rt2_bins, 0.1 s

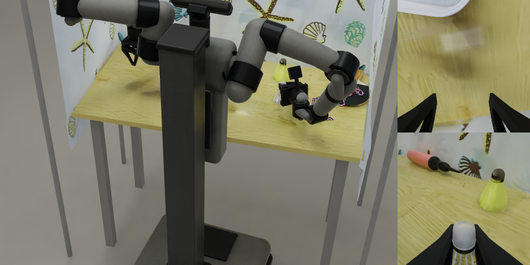R 399 -183 66, 75 65 -15, 66 -75 2, 21. L 286 337 130, 1 -1 -100, -100 9 -1, 56. Base. Camera -1504 -575 1332, 74 28 -61, 35 -94 0

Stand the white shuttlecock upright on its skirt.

0 130 127 129 128 127 126 129 128 128 128 128 128 128 95 128 128 128
